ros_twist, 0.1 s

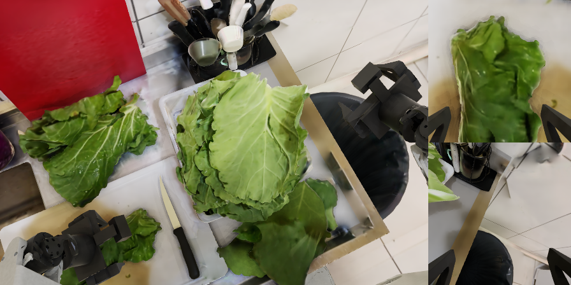R 442 -241 235, 79 3 -61, 32 -87 38, 89. L 388 310 47, 2 -42 -91, -100 -3 -1, 88. Camera 206 157 1009, 30 -13 -95, -39 -92 0

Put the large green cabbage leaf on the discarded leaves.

right_twist: {linear: {x: 0.000, y: 0.000, z: 0.000}, angular: {x: 0.00, y: 0.00, z: 0.00}}
right_gripper: {position: 0.089}
left_twist: {linear: {x: -0.004, y: -0.018, z: -0.014}, angular: {x: 0.00, y: 0.00, z: 0.00}}
left_gripper: {position: 0.090}
